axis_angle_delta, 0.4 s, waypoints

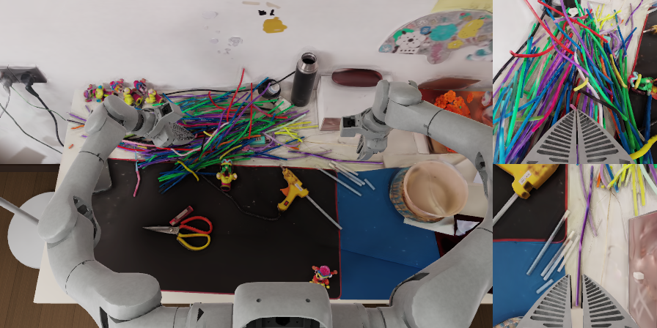R 522 -293 70, 0 0 -100, 100 -5 0, 16. L 602 235 30, 21 -49 -84, -92 -39 0, 0. Camera -15 40 1256, 39 1 -92, 0 -100 -1

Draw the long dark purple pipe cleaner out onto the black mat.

right position: 0.8 0.2 -3.8; rotation: -0.03 0.38 -0.93 1.1; gripper: 1.8
left position: 0.0 0.0 0.0; rotation: 0.20 0.88 0.42 0.1
